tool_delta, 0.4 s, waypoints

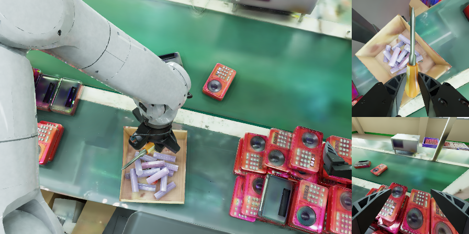R 400 678 187, -1 59 81, 100 -2 2, 89. L -61 777 223, -13 98 -15, -72 1 69, 28. Camera 885, 0 93 36, 100 0 0

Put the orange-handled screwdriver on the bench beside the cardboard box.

L511511488500499499472
